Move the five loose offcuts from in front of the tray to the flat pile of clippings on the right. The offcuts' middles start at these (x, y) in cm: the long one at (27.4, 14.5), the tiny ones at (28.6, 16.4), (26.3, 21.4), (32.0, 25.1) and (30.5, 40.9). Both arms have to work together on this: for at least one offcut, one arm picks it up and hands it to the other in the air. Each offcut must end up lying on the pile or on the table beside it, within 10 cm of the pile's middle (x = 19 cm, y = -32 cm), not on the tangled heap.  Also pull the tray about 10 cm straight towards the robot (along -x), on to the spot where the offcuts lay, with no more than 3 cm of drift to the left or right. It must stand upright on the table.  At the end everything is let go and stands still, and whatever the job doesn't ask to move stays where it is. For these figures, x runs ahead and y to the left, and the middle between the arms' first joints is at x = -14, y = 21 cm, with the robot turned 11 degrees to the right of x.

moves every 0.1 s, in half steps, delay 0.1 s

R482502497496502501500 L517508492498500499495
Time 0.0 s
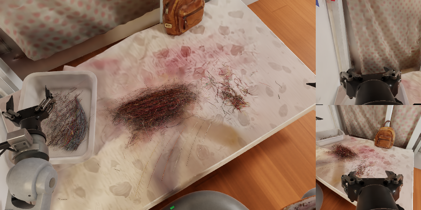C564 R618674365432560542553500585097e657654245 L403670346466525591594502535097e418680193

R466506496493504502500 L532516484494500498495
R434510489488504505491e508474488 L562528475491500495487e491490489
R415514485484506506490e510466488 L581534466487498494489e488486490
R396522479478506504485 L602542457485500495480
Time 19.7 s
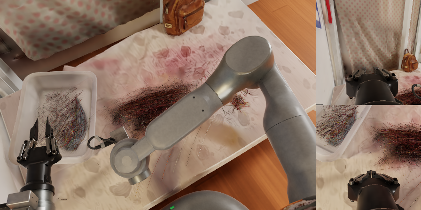C564 R471724315483594530588501548001e556625338 L425654315479518596598502520024e405629161

R567444522501502498499
R594450536501506496499
R608462545501508496499
R620484552502512494499
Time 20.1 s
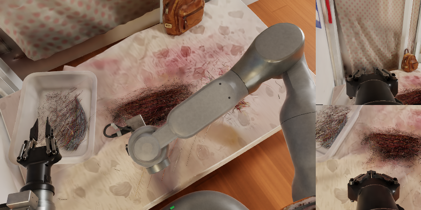C564 R488714322486594531589499545001e572619340 L425654315479518596598502520024e405629161

R623496557504512493499
R624504562504514493499
R620504565502514492499
R617504570502514492499e607476471
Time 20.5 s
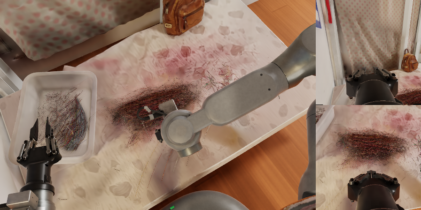C564 R509713332492594534592494539001e592616339 L425654315479518596598502520024e405629161

R613504575502516492499e600476465
R612504579502516492499
R609506582504516493499
R608504586504516493499
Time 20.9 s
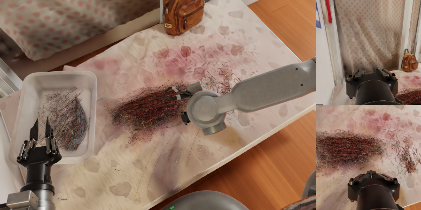C564 R533714349502593536595487529001e614613331 L425654315479518596598502520024e405629161

R607506584502516492499
R607512584502516492499e562496460
R605520581504514495499e553498463
R593540567502512494499
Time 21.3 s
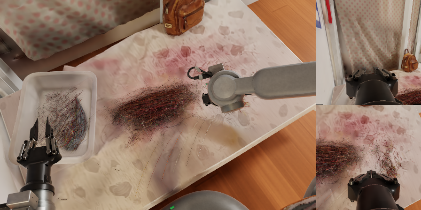C564 R554716366509592538596482520001e627614324 L425654315479518596598502520024e405629161

R579556551501510496499
R555558533
R542556519
R526540512
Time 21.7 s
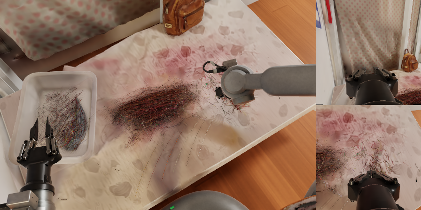C564 R564725373512592538597481516001e631616321 L425654315479518596598502520024e405629161

R519528508
R507512504
R504506501
hold
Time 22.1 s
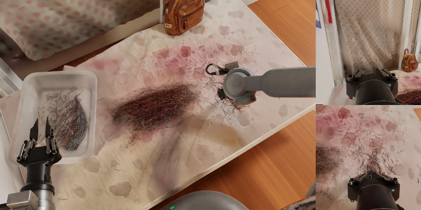C564 R567729375512592538597480516001e631617321 L425654315479518596598502520024e405629161

hold
R502502501500500500519
R502502501500500500519
R502498501500500500515
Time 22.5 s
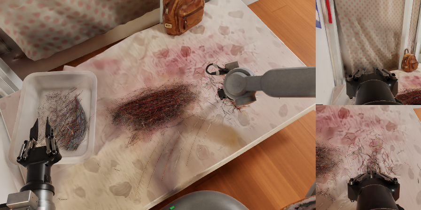C564 R567729375512592538597480516010e631617321 L425654315479518596598502520024e405629161

R500494500
R495474496
R488454492
R466434481499496502500
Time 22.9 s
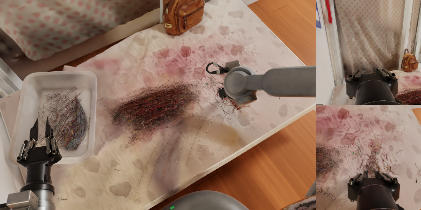C564 R567725374513592538597480515019e632616321 L425654315479518596598502520024e405629161

R451422469499492502500
R419438449499480504500
R397462432496472505500
R390484421494466505500
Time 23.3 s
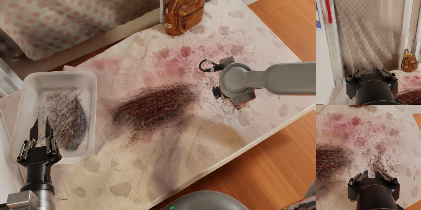C564 R553714364507593537595483526019e629613322 L425654315479518596598502520024e405629161

R387494423496466505500
R389500419496466505500
R389502417496466505500
R389502417496466505500e415478539
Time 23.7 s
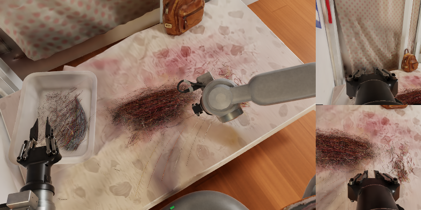C564 R531714350495594535587487547019e617610329 L425654315479518596598502520024e405629161

R387502416494466505500e409480538
R391500418494466505500
R389500417496466507500
R389502417496466505500
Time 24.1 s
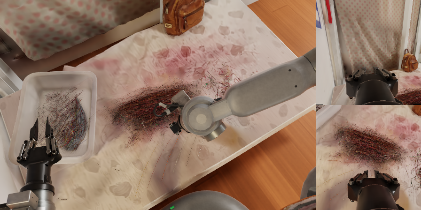C564 R509714334484594529574493566019e599608336 L425654315479518596598502520024e405629161

R389502417496466505500
R389500417496466505500
R390500419496466505500
R390510421496466505500
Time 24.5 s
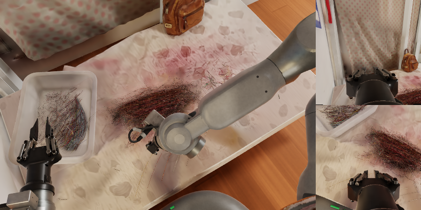C564 R487715317474594521557497582019e579609339 L425654315479518596598502520024e405629161

R389520423496470505500
R408540439497478503500
R422554454499486502500
R448556470500494500500
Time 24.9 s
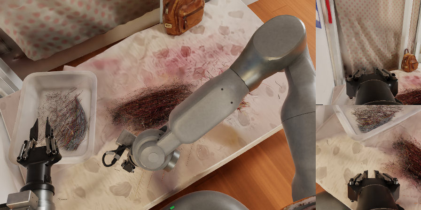C564 R470720307469594515544500590019e563614339 L425654315479518596598502520024e405629161

R463552478
R476538491e476542495
R485526494e488538498
R492510498
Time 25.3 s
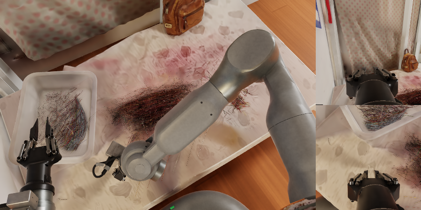C564 R463730303469594514543501590019e554622338 L425654315479518596598502520024e405629161

R496500499
hold
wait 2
R497502497
R493506494
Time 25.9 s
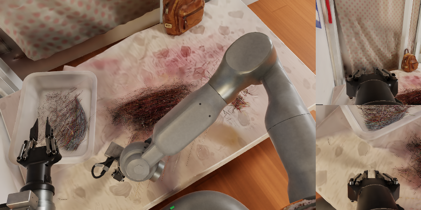C564 R462731303468594514543501590019e553624338 L425654315479518596598502520024e405629161

R494508492
R495504494
R498506499e506518502
R500508500e508522502
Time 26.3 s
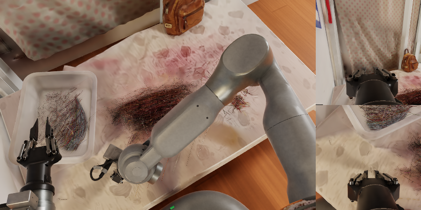C564 R461732302468594515542500591019e552625338 L425654315479518596598502520024e405629161

R502510501
R500500500
R500500500
hold
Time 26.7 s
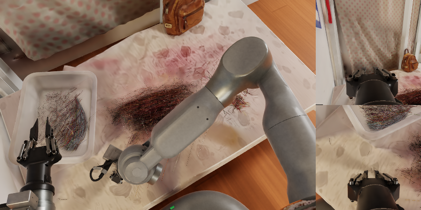C564 R461732302468594514543500590019e552627338 L425654315479518596598502520024e405629161

hold
R501504498
R501506498
R502506499500500500480
R502508499500500500480
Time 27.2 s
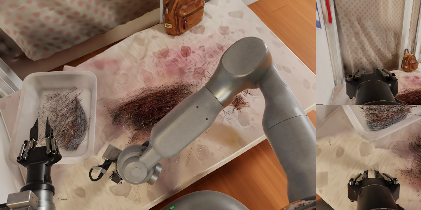C564 R461732302468594515543500590011e552627338 L425654315479518596598502520024e405629161

R502506501500500500489
hold
R502494501
R502484499
